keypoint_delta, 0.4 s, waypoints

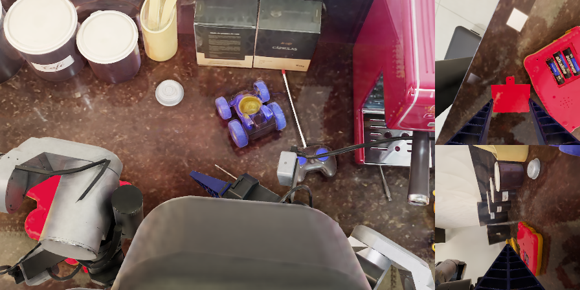R -34 800 242, -76 23 61, 18 97 -14, 0. L -184 868 121, -15 98 -12, -44 4 90, 56. Camera 931, 0 94 34, 100 0 0

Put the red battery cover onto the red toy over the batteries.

R500500500500500500500500500 L464497517534501520464502518
